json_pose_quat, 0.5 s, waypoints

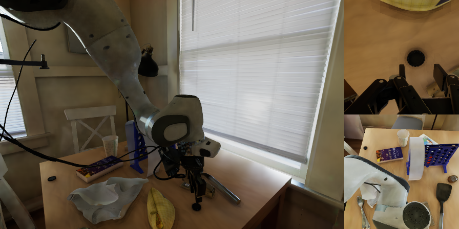R 602 -211 57, 9 -6 -99, 52 85 0, 45. Camera 181 -517 461, 69 69 -23, 70 -71 -1
{"arm": {"position": [0.602, -0.211, 0.057], "rotation": [0.053, 0.271, 0.961, -0.014], "gripper": 0.045}}

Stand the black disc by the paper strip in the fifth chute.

{"arm": {"position": [0.599, -0.209, 0.016], "rotation": [0.050, 0.259, 0.964, -0.015]}}
